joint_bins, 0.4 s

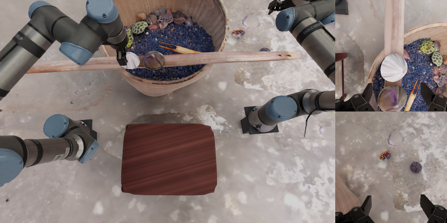R joints -78 -73 -118 -61 85 34, 462 -580 469, 32 -1 -95, -38 -92 -12, 88. L joints -133 -75 -98 -87 100 228, 251 170 569, 23 1 -97, 97 0 23, 87. Camera -242 24 1282, 29 -2 -96, -8 -100 -1

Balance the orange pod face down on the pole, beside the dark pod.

120 72 125 187 136 176 255 115 124 170 89 129 115 255
